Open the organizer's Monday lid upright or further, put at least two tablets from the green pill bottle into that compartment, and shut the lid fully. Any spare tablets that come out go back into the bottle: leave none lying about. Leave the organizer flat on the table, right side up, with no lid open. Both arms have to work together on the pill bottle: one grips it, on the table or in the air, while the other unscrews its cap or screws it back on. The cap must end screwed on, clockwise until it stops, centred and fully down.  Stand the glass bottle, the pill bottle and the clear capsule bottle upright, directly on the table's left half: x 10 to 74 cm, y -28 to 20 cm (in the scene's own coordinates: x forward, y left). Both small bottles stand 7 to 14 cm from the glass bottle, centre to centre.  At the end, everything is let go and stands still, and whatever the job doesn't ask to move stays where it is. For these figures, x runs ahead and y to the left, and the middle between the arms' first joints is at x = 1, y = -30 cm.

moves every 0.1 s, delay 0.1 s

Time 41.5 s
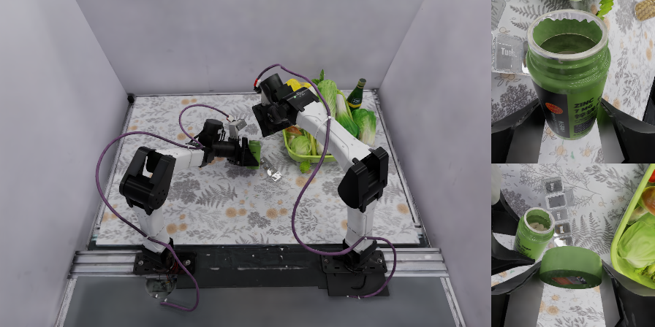C558 R514683396476583549590500544049 L502714383588543521547433442049

L494517489463501504490
L494515488463501504490
L494513487468501503490
L494512486472501502490
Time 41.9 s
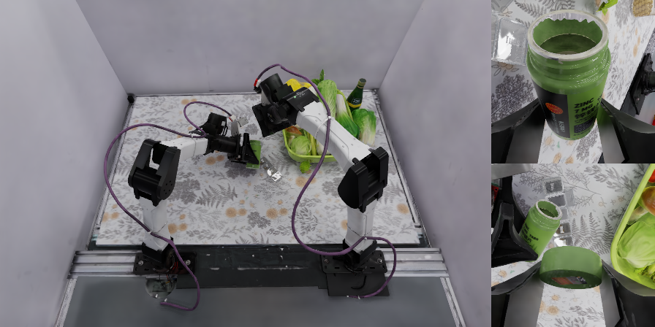C558 R514683396476583549590500544049 L502716384586550509549422461049

L493511486479500501490
L494509487484500500490
L495507490487500500490
L496507492489500499490
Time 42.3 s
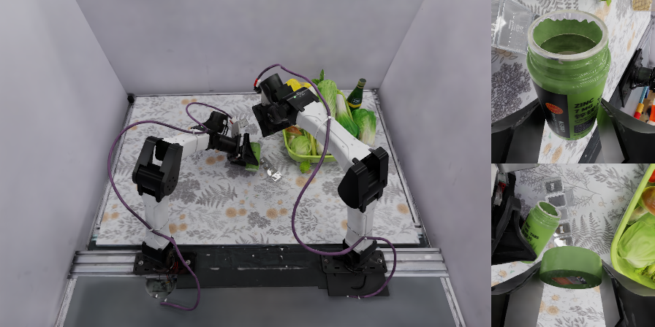C558 R514683396476583549590500544049 L501717383585553502551419471049

L496506493490500499490
L497506495492500499490
L498504496495500499490
L500501498
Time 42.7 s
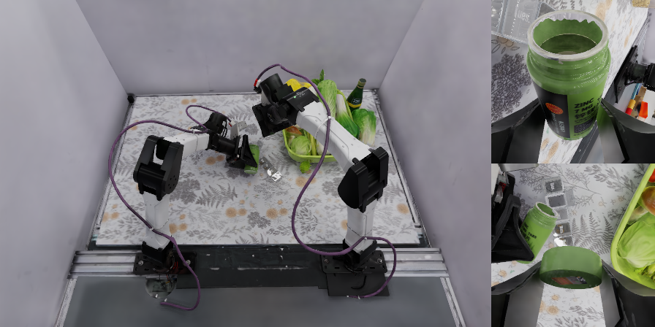C558 R514683396476583549590500544049 L500719381585553498551417477049

L501498500
hold
hold
hold
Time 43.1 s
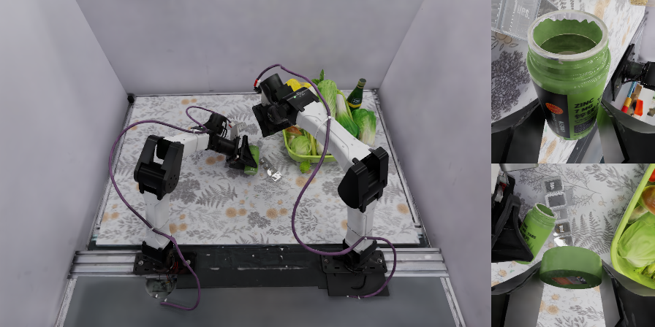C558 R514683396476584549590500544049 L500719380585552497550416479049

L500500502497500501490
L500500503493500502490
L499501505486501504490
L498504503480501505490
L496505499477501505490
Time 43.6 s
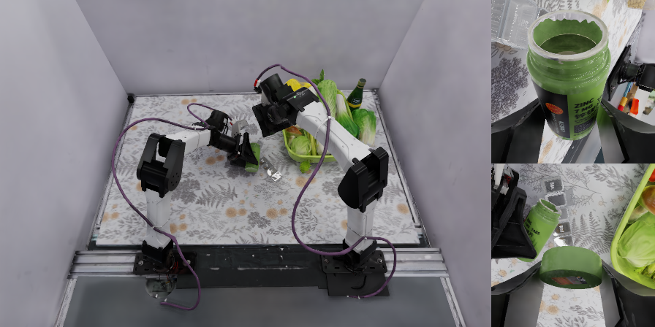C558 R514683396476584549590500544049 L501718384585553495551416483049

L495504493476501505490
L495501489477501504490
L496497489478501503490
L497495490480502503490
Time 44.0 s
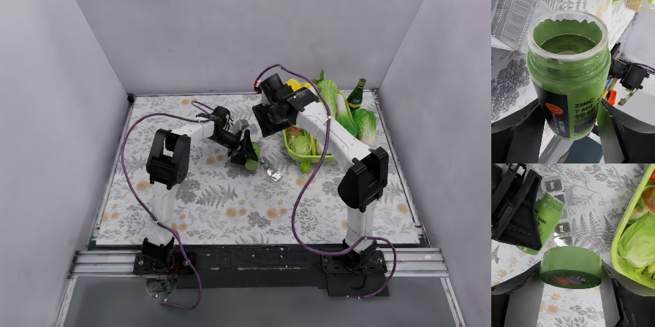C558 R514683396476584549590500544049 L501719386583554485555416499049

L496495491480501503490
L496495492481501503490
L496496491482501502490
L496497490488501501490
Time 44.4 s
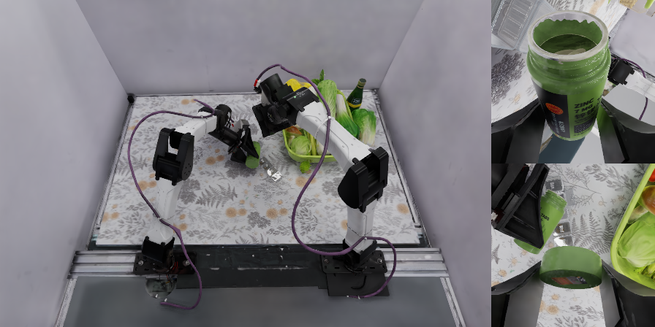C558 R514683396476584549590500544049 L501717387582553477556418511049

L496498488494502501490
L496499487503502500490
L497499487509502499490
L497500487516501498490
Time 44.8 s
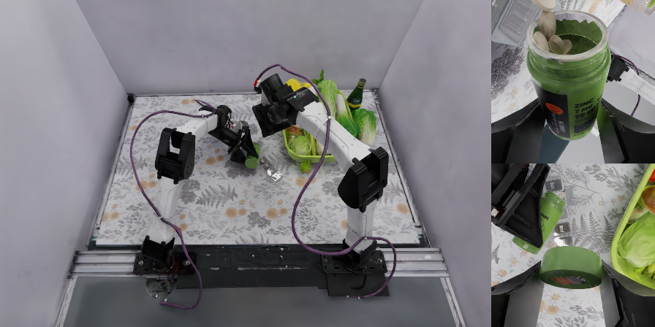C558 R514683396476584549590500544049 L501718386581552474557419516049

L498494492523501498490
L499495495525501498490
L501496501525501499490
L501497504520500500490
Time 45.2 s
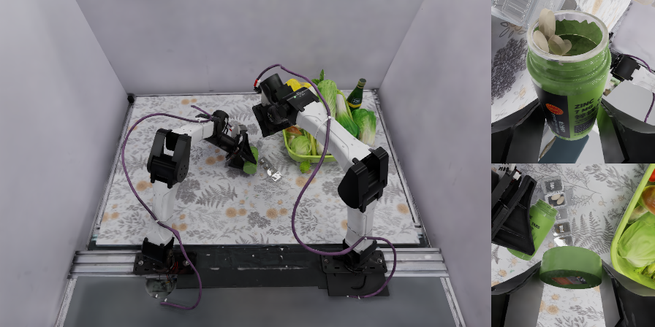C558 R514683396476584549590500544049 L499719382583552480554416506049

L501497504514500501490
L501497502510500502490
L500496499507500502490
L500496497505500503490
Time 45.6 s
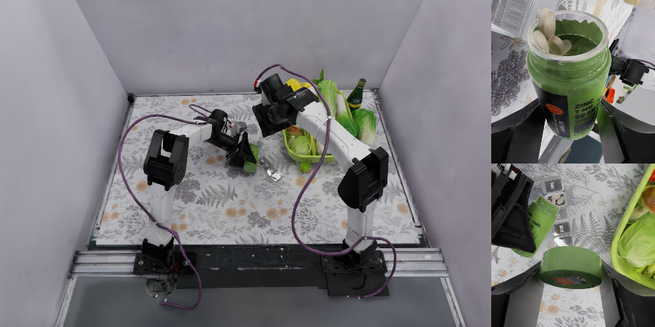C558 R514683396476584549590500544049 L499719384584552486552415497049

L499495496504500503490
L500494497504500503490
L501495497503501502490
L501499497
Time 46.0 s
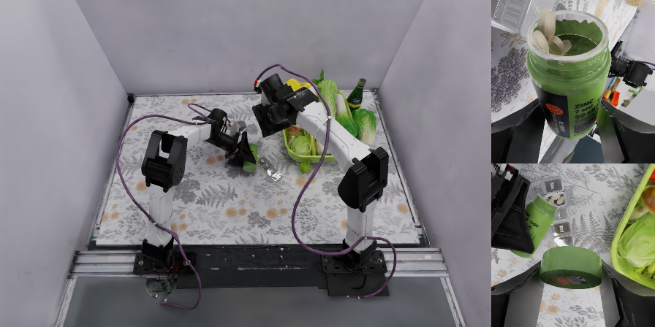C558 R514683396476584549590500544049 L499718383583554488553416494049

L501503498
L500504498
L499504499
L499503499
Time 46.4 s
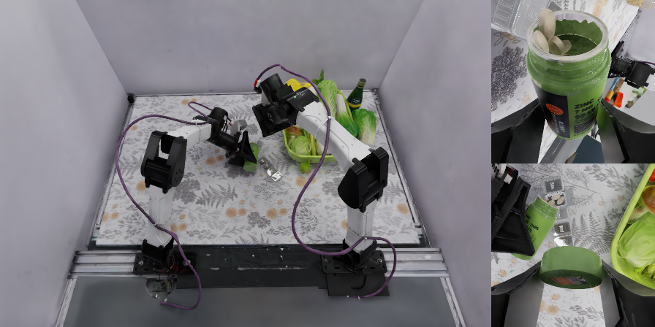C558 R514683396476584549590500544049 L499717383583555488554416493049

L500504498502500499490
L500504498504500499490
L501505498512500498490
L502500501519501497490
L504494505528501495490
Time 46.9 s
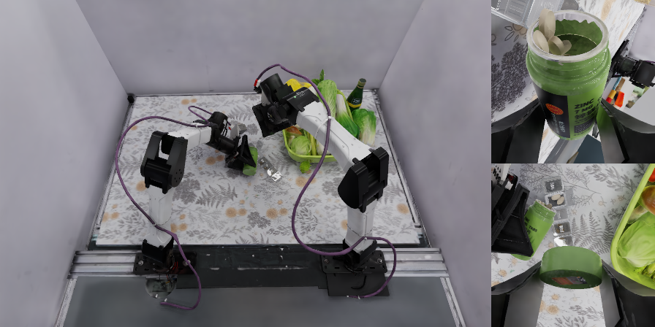C558 R514683396476584549590500544049 L498721380582556489555417492049

L506491511533501494490
L506492515535500494490
L506494517535500494490
L506493519536500494490
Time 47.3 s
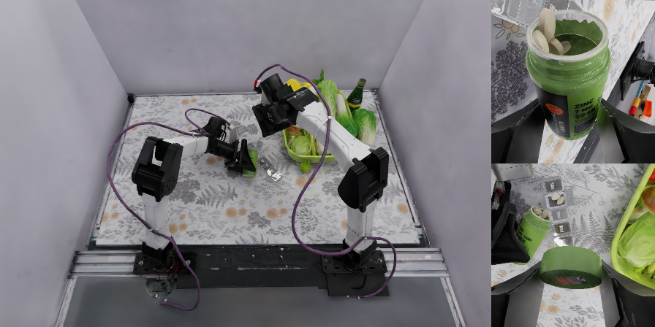C558 R514683396476584549590500544049 L498721378584554500552419473049

L505490519536500494490
L505485519537500493490
L506480519538500493490
L506477519539499493490
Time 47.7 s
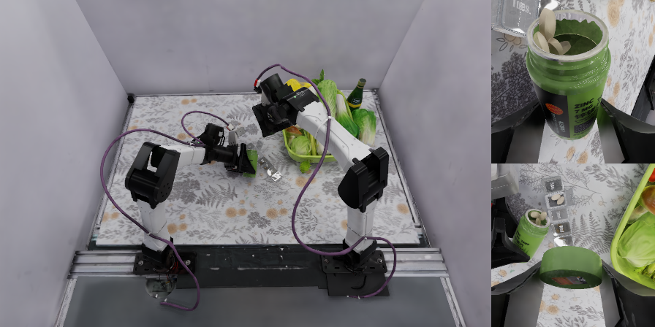C558 R514683396476584549590500544049 L498723378586550513550427453049

L506475519539499493490
L505475520538498495490
L505475521537496497490
L504475521536493501490
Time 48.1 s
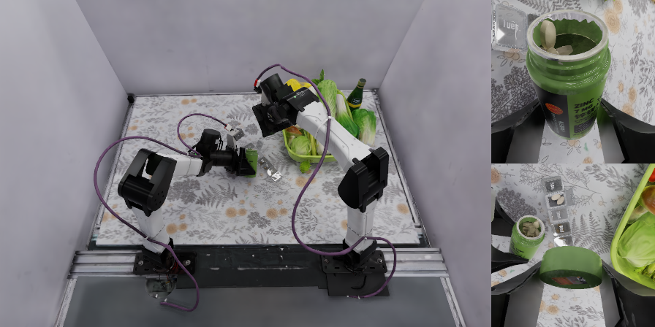C558 R514683396476584549590500544049 L499720379587542525547442434049

L503475520534490505490
L501476520533487507490
L499476522533485508490
L497478523532483509490
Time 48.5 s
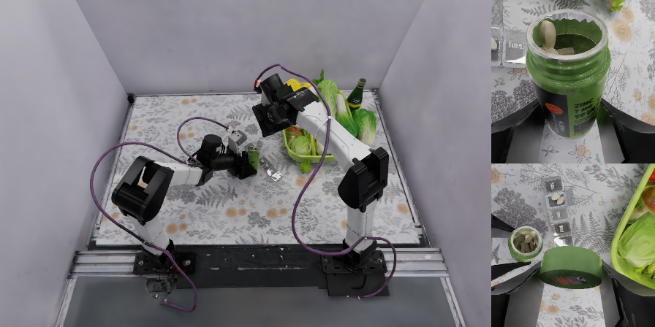C558 R514683396476584549590500544049 L500717379583539539553463424049

L495479523531483509490
R500499498498499501490 L495477524531482509490
R500499495496499502490 L494475524532482509490
R499496489491499506490 L493473524532481508490
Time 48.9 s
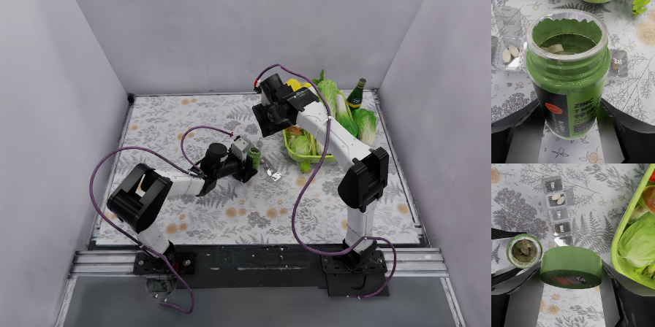C558 R514683396475584549590501544049 L500717380573539556564488424049

R498493484487499509490 L493472523532481508490
R498490481483500512490 L492470523533481507490
R499489479480501514490 L492468523533481507490
R498493475478501515490 L491468522533481506490
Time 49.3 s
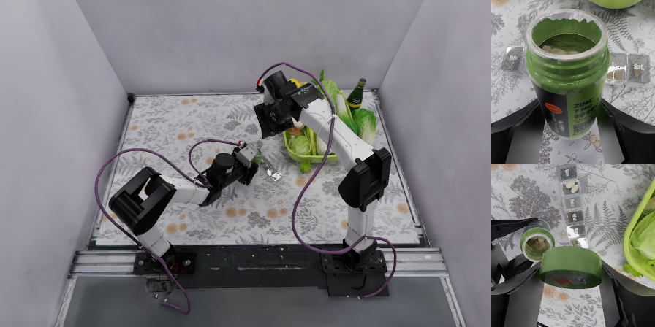C558 R514681392468586540589512545049 L500715381563532571571514431049

R497497472475501515490 L491471521531480507490
R496499471474501515490 L490477519530480507490
R495496472475501516490 L489479517529480507490
R492499476477501515490 L488478515529480506490
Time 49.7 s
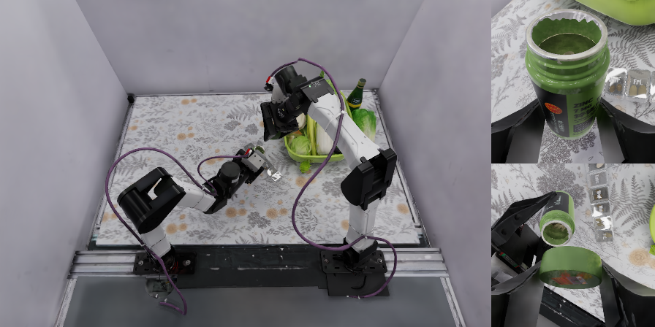C558 R515678385457587524586532539049 L500711384552518584575538445049

R489504478479501513490 L487475514528480505490
R484513483483500510490 L488474512524483503490
R482521487487500506490 L489475510520486500490
R484522492491500504490 L490476509516489497490
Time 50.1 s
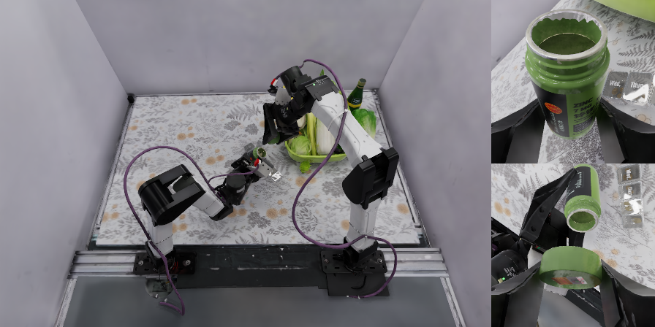C558 R513679380448584511583547531049 L499710386541506591574556463049

R484518499495500503490 L493479508512491495490
R483514500498499503490 L495483507508494494490
R482513499498499503490 L497486506506495494490
R483515498498498502490 L498488505505496494490
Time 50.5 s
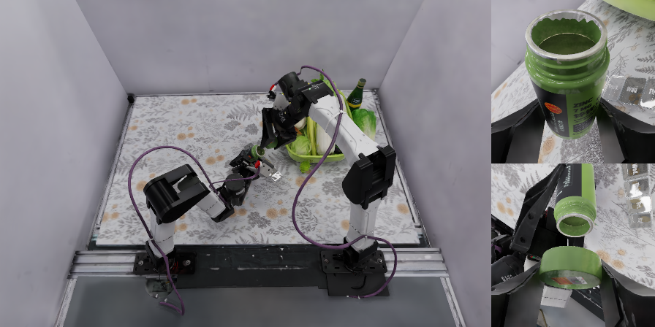C558 R512683379447584509583549527048 L497707387536499593574560471049

R485514498498499502490 L498489505505496494490
R488511499498499502490 L499490505504497494490
R488511499 L501491504503498495490
R488511499 L501492502502499496490
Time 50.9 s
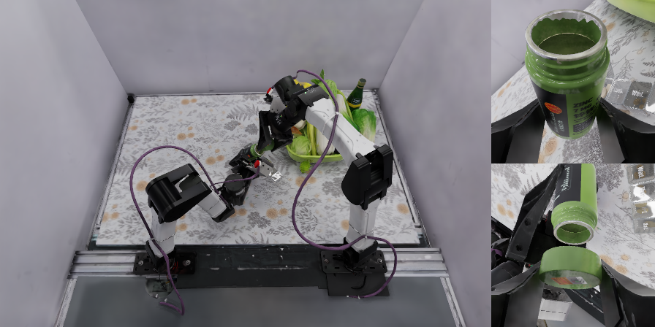C558 R509686379446584509582550527048 L496706387534496594577559475049

R488511498 L501495501502500497490
R490511497498498501490
R491509498498498501490
R492508498498498500490 L501503500
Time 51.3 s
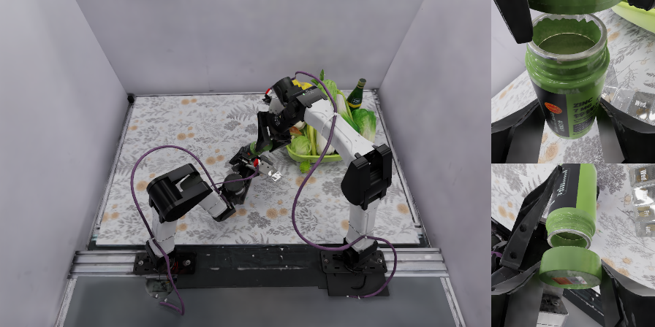C558 R508687380446583509582550527048 L497704388532492594579557477049

R493507498498498500490 L500502500
R493507497497498500490 L500502500
R494507498497498500490 L500502500
R495507499 L500502500
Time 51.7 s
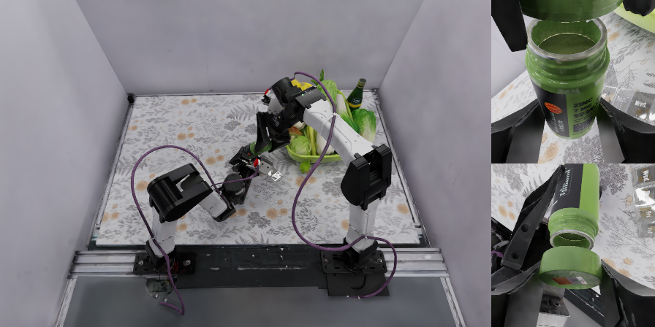C558 R507687379445583509582551528048 L497704388532492594579557478049

R497506501 L500502500
R498502501 L500502500
R499497500 L500502500
R500495500 L500502500
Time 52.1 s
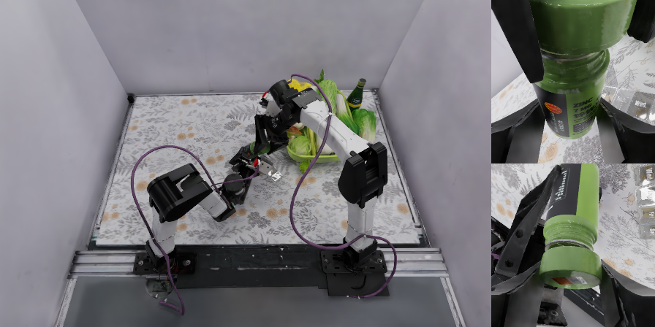C558 R506690379446584505582551527048 L497704388532492594579557478049

R500495500 L500502500
R500497500 L500502500
R501498499
R501499499
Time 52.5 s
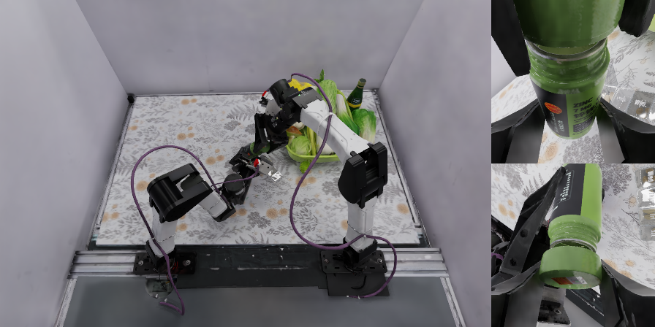C558 R506689379445583506581551527048 L497704388533493594579557477049

hold
hold
hold
hold
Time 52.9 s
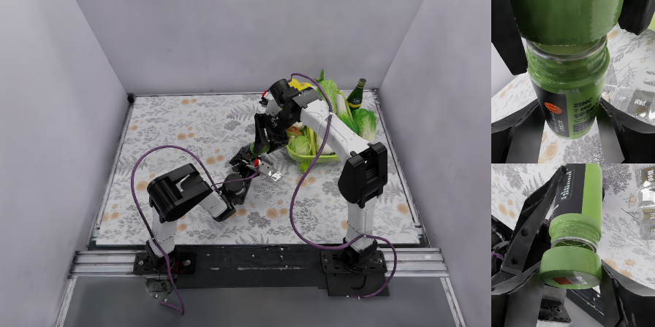C558 R506689379445584506581551527048 L497704388533493594579557477049

hold
R500501500
R499503501
R496507502
R494511503501500499490
R492515504
R491519506
R492522507
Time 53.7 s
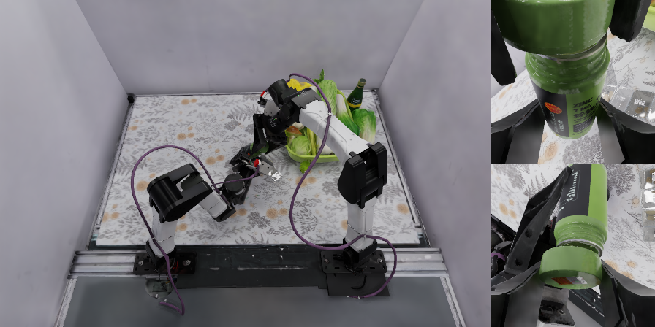C558 R505689379445583506581551528048 L497704388533493594579557477049

R491524508
R491523508
R492522507 L501497499
R493519506499502499490 L502495499
